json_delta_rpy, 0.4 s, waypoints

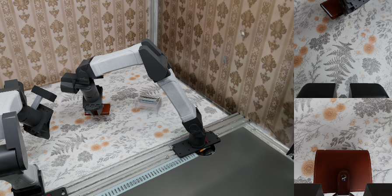R 283 4 73, 48 -27 -84, -43 -90 4, 18. L 191 217 109, 29 -57 -77, -89 -46 1, 0. Camera -630 252 762, 74 -39 -55, -47 -88 0

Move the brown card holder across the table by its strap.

{"right": {"position": {"x": -21.3, "y": 30.5, "z": -24.1}, "rotation": {"roll": 0.1, "pitch": -2.4, "yaw": -13.0}, "grip": 0.05}, "left": {"position": {"x": 0.2, "y": 0.0, "z": 0.2}, "rotation": {"roll": 0.0, "pitch": -0.1, "yaw": 0.0}}}
